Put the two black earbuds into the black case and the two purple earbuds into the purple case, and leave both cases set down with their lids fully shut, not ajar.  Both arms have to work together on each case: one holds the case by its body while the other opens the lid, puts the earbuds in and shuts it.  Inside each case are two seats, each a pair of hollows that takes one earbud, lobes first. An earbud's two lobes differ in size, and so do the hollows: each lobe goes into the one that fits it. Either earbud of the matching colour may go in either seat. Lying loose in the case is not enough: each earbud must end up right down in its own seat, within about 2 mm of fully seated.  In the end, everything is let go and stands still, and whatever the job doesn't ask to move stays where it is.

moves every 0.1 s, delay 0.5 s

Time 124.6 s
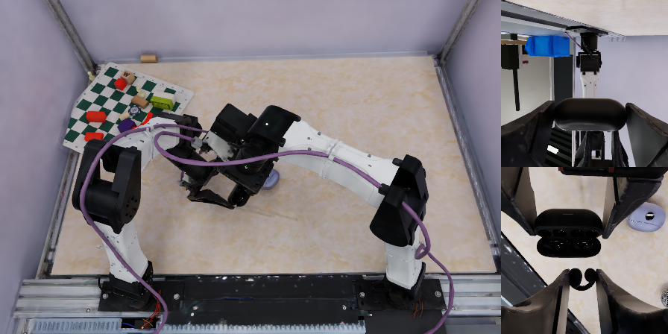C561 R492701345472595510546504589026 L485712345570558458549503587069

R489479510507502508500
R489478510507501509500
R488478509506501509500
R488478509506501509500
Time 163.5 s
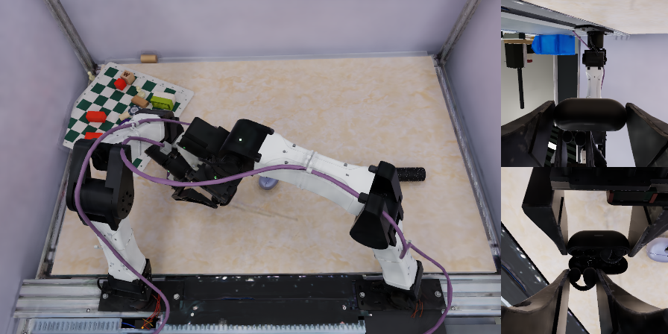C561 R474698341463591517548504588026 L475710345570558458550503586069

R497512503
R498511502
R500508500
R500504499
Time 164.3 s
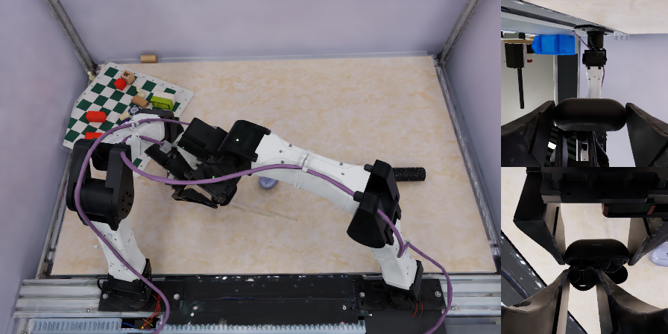C561 R473701342463592517550504586026 L475710345570558458550503586069

R500498500
R500498500
R500498500
R500498500
R500498500
R500498500
R500498500
hold
R500498500
R500498500
R499500500
R498502501
R497503501
R496505501
R496505501
R496505501
R496505501
R497505501
R497505501
R497505501
R497505501
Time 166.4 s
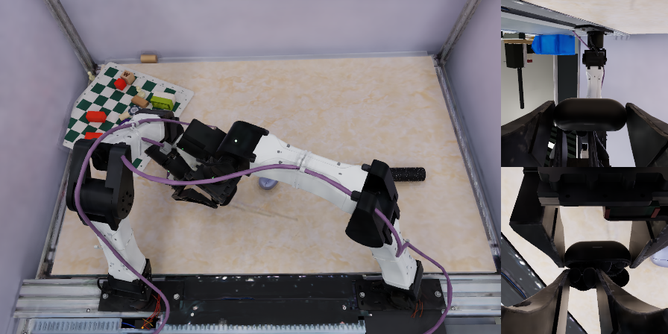C561 R473702342464592516550505586026 L475710345570558458550503586069

R498505500
R499503500
hold
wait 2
R500500499500500500514
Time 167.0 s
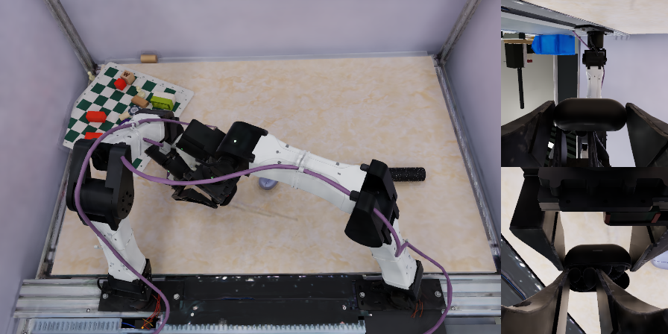C561 R472703342464592516550505586026 L475710345570558458550503586069

R500501499500500500507
R500500499500500500505
R501501501
hold
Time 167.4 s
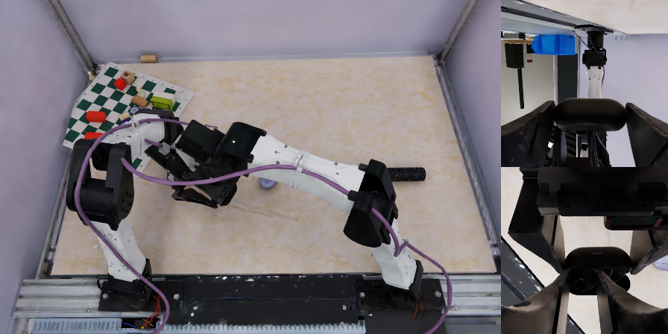C561 R472703342464592516550505586026 L475710345570558458550503586069

hold
hold
R504496500
R505490499
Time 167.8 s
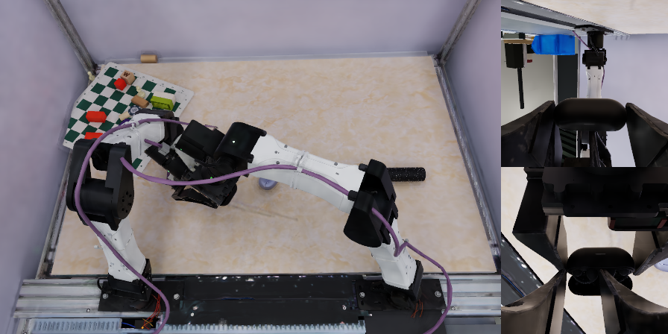C561 R472703342463592515550506586033 L475710345570558458550503586069

R509480497
R513470495
R518461493502500503500
R521456492504500506500
R524465492508500512494
R525474493511500518494
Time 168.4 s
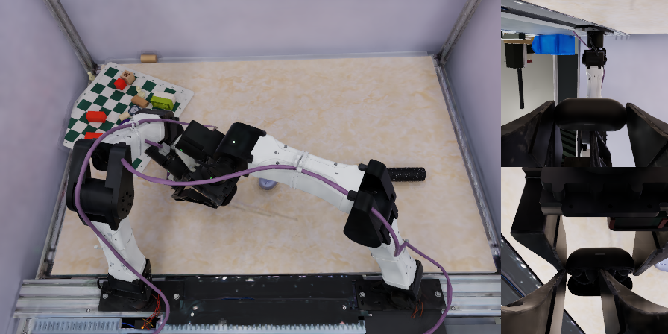C561 R472704342464592515550505586033 L475710345570558458550503586069

R520484497514500524488
R509485503518499529488
R499485509520499533488
R496484512521499534489
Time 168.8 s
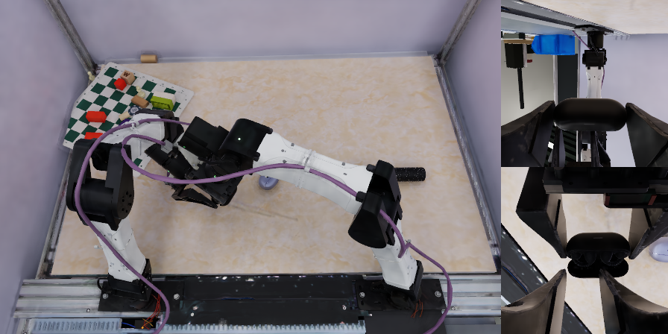C561 R475699340463592516550505586032 L475710345570558458550503586069

R491489513521500534491
R488492513520500532493
R484488513517500526495
R479486514514500521500
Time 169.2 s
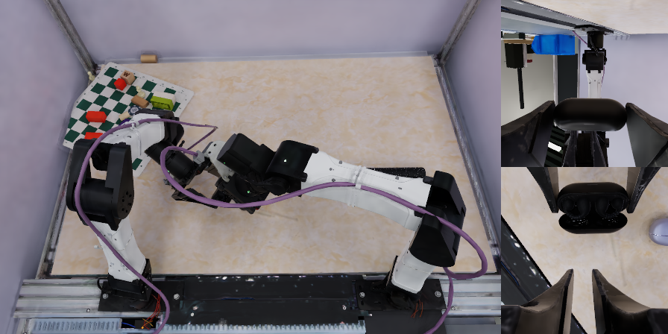C561 R487700335451584523550505587017 L475710345570558458550503586069

R477481515511500518500
R479484513509500515500
R485489510507499510500
R487493509506499507504
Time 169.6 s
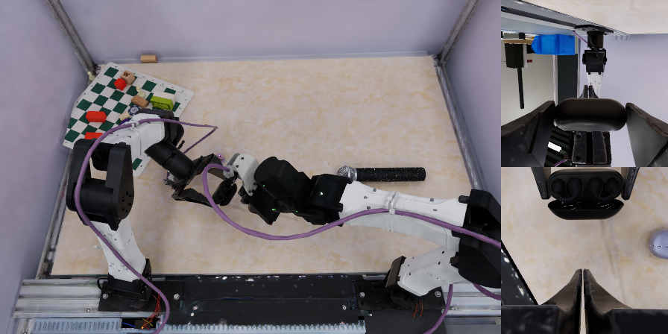C561 R491707335434568533549504587001 L475710345570558458550503586069

R489497508504499505500
R490500507504499503500
R490501507503500503500
R490501507503499502500
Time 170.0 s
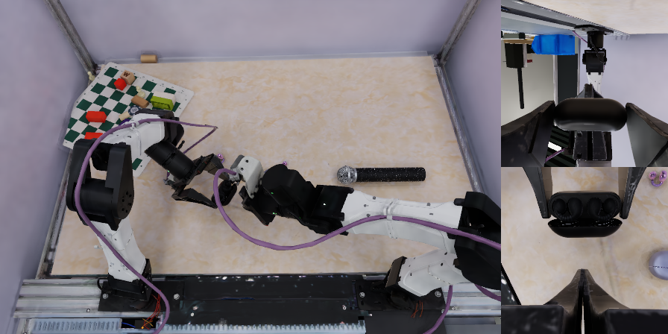C561 R487707337426556538549505587000 L475710345570558458550503586069

R492500506503500502500
R494497505503499502500
R495494504503499503500
R496493504503499503500
